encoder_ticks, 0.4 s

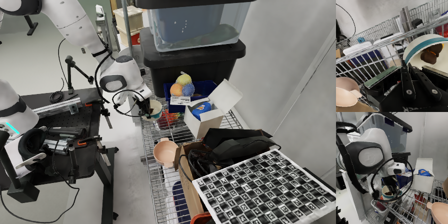R joints 10 38 -8 -124 -1 175 20, 602 12 50, 22 -6 -97, 28 96 0, 5. Camera 613 -675 776, 9 69 -72, 99 -13 0
2166,2480,1955,637,2042,4033,2280,5

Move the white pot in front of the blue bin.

2190,2484,1937,634,2050,4044,2295,28
